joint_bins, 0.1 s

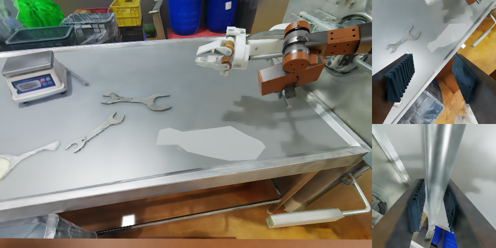R joints 23 71 -24 -96 -99 -88 72, 570 -345 185, 38 -39 -84, 4 92 -40, 20. L joints -99 95 90 -82 -20 -87 -142, 385 166 562, 32 -28 -90, -65 -76 0, 46. Torso joints 98. Base. Camera 60 -1 567, 68 0 -73, 0 -100 0

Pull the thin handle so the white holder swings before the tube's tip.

129 126 127 126 127 129 127 56 128 128 128 128 128 128 128 135 128 128 128 128
